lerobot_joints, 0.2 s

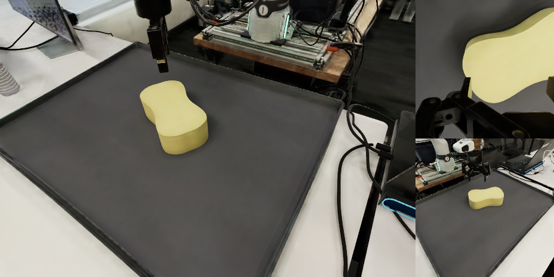R joints -11 5 6 -136 1 144 44, 512 -40 155, 3 4 -100, 76 65 5, 89. Camera 883 367 452, -54 -43 -73, -57 82 -6
{"j1.pos": -11.1, "j2.pos": 4.9, "j3.pos": 5.7, "j4.pos": -136.2, "j5.pos": 1.0, "j6.pos": 144.1, "j7.pos": 44.2, "grip.pos": 100}

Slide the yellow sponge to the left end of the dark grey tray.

{"j1.pos": -11.7, "j2.pos": 11.4, "j3.pos": 3.5, "j4.pos": -131.6, "j5.pos": -1.6, "j6.pos": 145.3, "j7.pos": 49.5, "grip.pos": 100}
